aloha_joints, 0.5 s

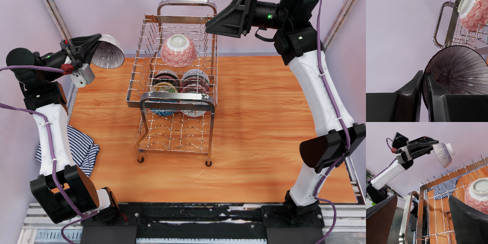R joints 18 103 122 -6 -66 43, 346 -18 523, 9 99 9, 85 -3 -52, 74. L joints 23 74 72 28 80 46, 363 280 464, 53 -85 7, -25 -23 -94, 7. Camera -189 30 962, 51 3 -86, 1 -100 -3
[0.395, 1.292, 1.253, 0.481, 1.399, 0.805, 0.08, 0.313, 1.796, 2.124, -0.100, -1.158, 0.753, 0.85]

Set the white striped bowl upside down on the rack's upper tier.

[0.279, 1.308, 1.481, 0.253, 1.361, 0.998, 0.00, 0.311, 1.853, 2.177, -0.124, -1.170, 0.978, 0.86]
